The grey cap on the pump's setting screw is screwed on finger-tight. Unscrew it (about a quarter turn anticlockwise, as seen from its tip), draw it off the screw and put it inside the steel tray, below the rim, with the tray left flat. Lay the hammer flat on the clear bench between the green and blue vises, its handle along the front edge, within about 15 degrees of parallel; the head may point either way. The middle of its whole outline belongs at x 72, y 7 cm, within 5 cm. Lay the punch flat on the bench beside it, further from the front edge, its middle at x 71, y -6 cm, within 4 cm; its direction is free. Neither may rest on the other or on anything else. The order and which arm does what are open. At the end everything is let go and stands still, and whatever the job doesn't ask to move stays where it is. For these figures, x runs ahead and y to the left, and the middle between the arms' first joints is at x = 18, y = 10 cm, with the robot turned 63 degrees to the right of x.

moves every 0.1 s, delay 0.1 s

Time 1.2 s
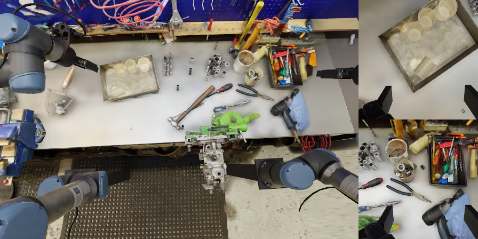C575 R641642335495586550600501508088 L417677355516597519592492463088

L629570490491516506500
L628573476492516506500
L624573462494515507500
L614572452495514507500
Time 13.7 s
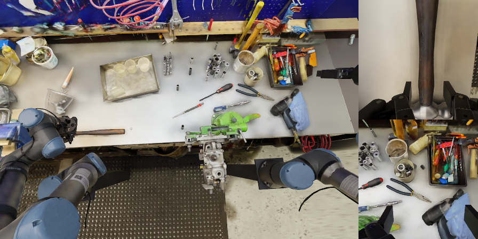C575 R641642335495586550600501508088 L361736293494600500506500400042

L500496500
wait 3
L501499502
L502497507500499500500
L504493514
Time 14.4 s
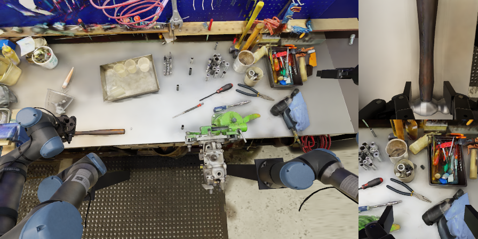C575 R641642335495586550600501508088 L361734294494600500506501400042

L508490522500498499500
L512486530500497499500
L518485538500496499500
L524483544501495499500
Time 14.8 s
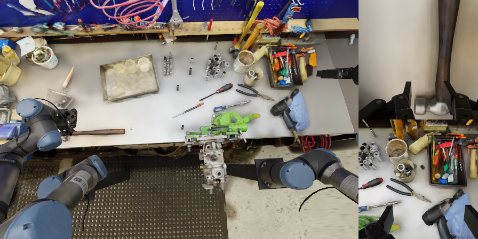C575 R641642335495586550600501508088 L364729304495600500510501400042

L532483549501495499500
L540484553501495499500
L550486557500495499500
L561488558500494499500
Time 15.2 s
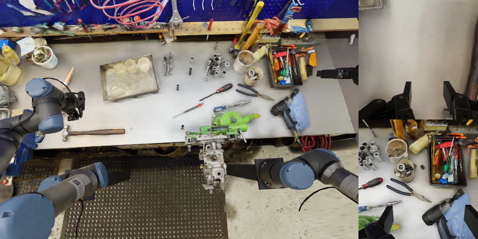C575 R641642335495586550600501508088 L376724321496600502515502401042

L573490557500494498500
L584494552500494498500
L595498547500493498500
L604502540500493499500
